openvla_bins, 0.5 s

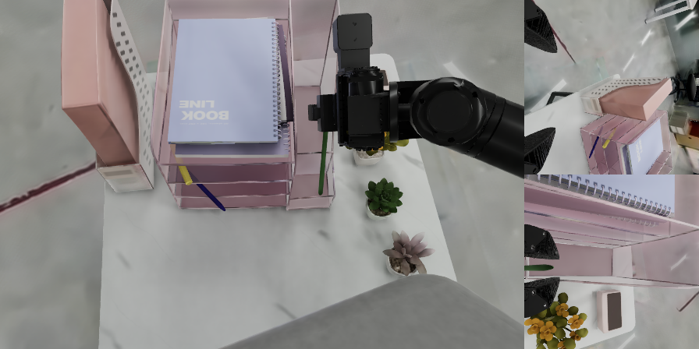R 119 -115 794, -3 -15 99, 100 -6 2, 23. L -427 139 498, 21 -47 86, 97 24 -10, 92. Camera 885, 0 -41 -91

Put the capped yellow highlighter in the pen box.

129 137 110 128 128 128 66 128 128 128 128 128 128 255
